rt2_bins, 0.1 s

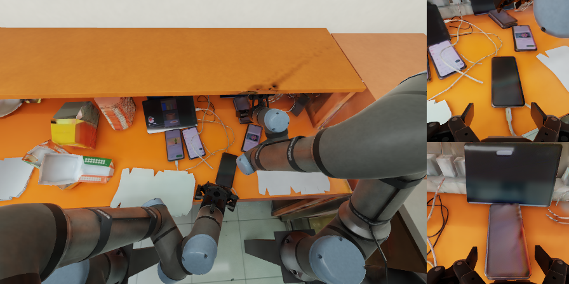R 626 -234 71, 71 8 -70, 12 -99 0, 87. L 249 -61 75, 69 -24 -68, -34 -94 -1, 87. Camera 71 -7 759, 48 -5 -87, -6 -100 3

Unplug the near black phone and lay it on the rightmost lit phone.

0 128 128 128 128 128 128 0 128 128 128 128 128 128 0
